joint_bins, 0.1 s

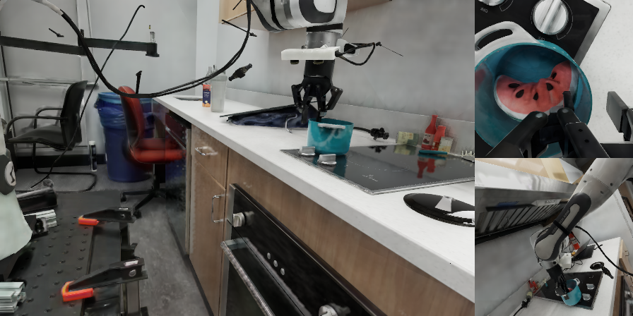R joints 12 35 0 -83 0 116 -14, 691 148 77, -3 -1 -100, -45 89 0, 38. Camera 204 -479 170, 39 88 -27, 92 -38 6

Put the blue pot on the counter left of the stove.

128 128 128 128 128 128 128 99
